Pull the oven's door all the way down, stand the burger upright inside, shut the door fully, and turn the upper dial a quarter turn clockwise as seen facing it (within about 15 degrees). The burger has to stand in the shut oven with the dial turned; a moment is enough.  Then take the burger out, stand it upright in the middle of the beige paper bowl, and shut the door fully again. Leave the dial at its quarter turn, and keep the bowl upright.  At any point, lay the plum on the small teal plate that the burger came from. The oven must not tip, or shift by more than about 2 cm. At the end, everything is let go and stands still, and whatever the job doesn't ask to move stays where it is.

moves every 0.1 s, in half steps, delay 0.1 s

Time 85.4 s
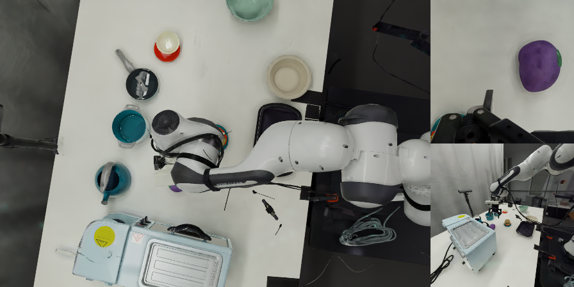C586 R477814249503594467400500491088e585707257

R482498496497506501500
R486496498497506501500
R486496498499506502500
R487496499
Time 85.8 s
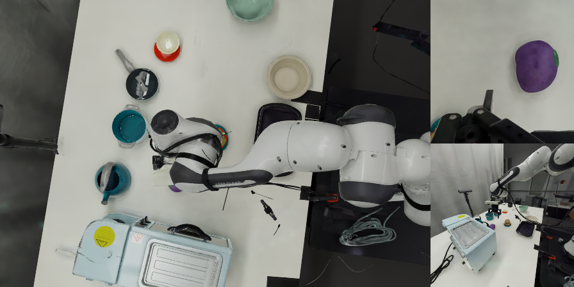C586 R476815249503594466400500492088e585708257

R490496498
R494498499
R496500500
hold
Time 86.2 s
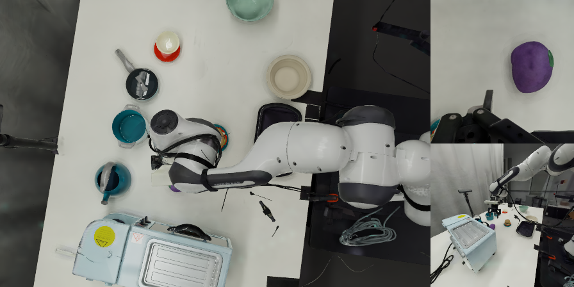C586 R475814249502594466400500494088e584708257

hold
hold
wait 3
R496526489
R490554480
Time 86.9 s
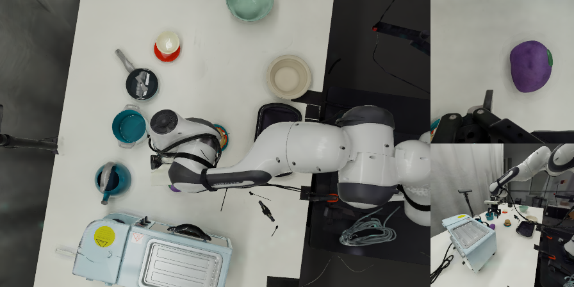C586 R474815249501594466400499495088e583709257

R489572473
R488586468
R491590467
R492582470
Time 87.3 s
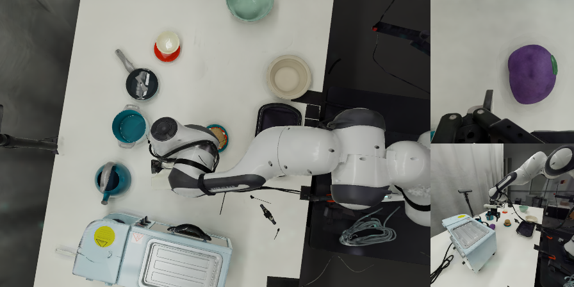C586 R473827245502594466400500494088e580713256

R494568475
R494556480
R497544483
R497536483
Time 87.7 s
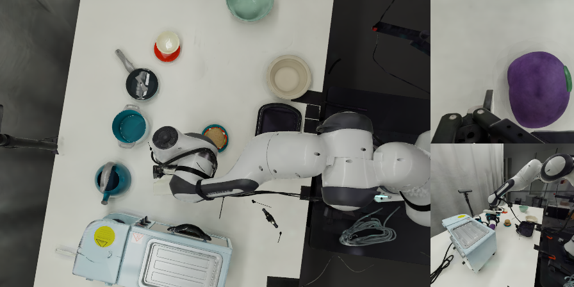C586 R473836241502594467400500495088e577718255

R497522488
R497510492
R498502495498500499460
R497496496498500499460
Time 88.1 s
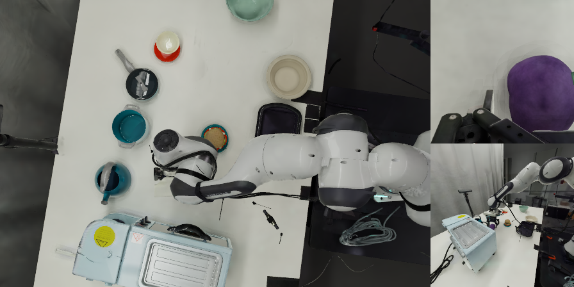C586 R473840240502594467400500495086e576720254

R499496497498500499460
R500498496498500499460
R502500496498500499469
R504500497498500499478
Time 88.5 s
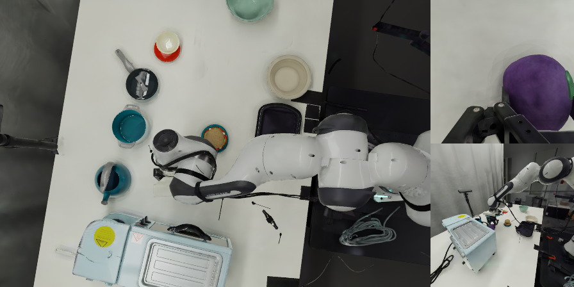C586 R472840240501594467400499495050e576720254

R504500497498500499487
R504502497498498499495
R505464504
R506424511
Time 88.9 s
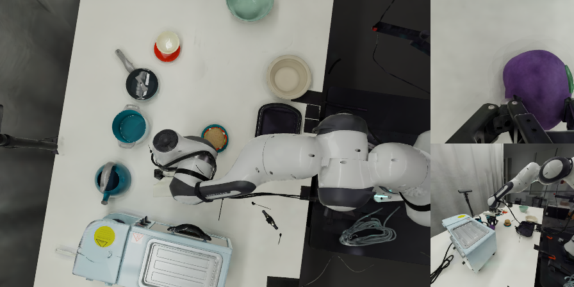C586 R472840240501594466400500495037e576720255

R505404527
R507392536
R510418531
R514448522
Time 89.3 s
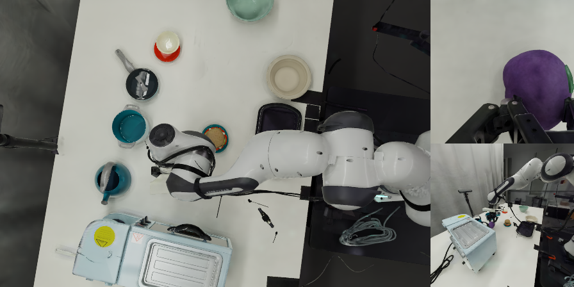C586 R471828243501594465400499495037e578717255

R515476511
R514490504
R514494504
R514494504
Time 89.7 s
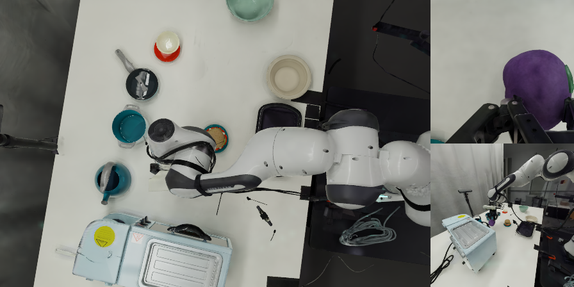C586 R471825244501594465400499495037e579715256

R514494504
R512492503
R509492504
R506494505
R505496504
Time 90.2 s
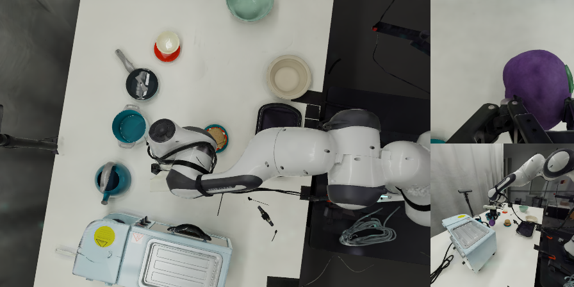C586 R472825244502594465400500495037e580714256

R504500506
R502502505
R499504506
R497504505
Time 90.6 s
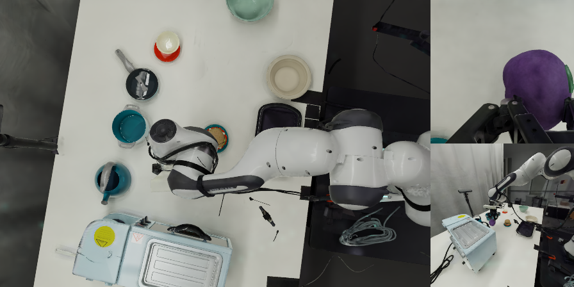C586 R473824244502594465400500494037e581713256

R496502503
R495502502
R496502500
R496502500
R496502500
R496502500
R496502500
R496502500
R496502500
R496502500
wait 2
R497502530
R497502558
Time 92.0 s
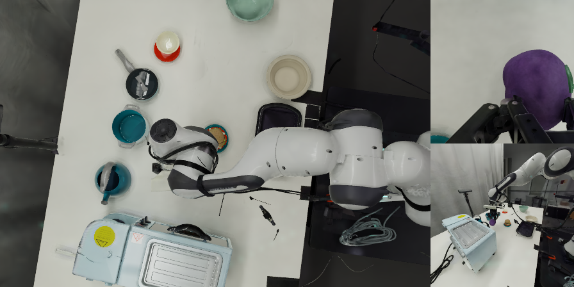C586 R473824245502594466400500494037e581713257

R498502581
R496502593
R497502596
R498502590
